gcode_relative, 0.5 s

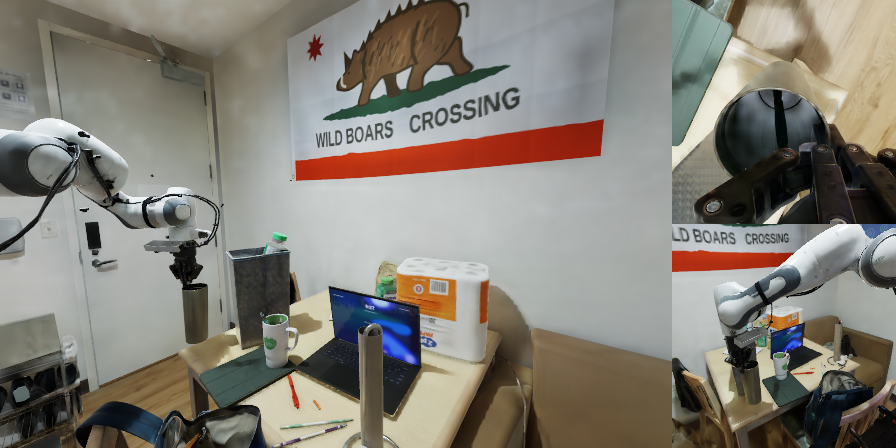R 546 380 261, -3 -2 -100, -41 91 -1, 5. Camera 211 -619 582, 75 66 -12, 66 -75 -2

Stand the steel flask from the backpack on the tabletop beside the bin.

G91 G1 X9.9 Y24.5 Z-44.9 A0.4 B-1.1 C0.8 S0.1
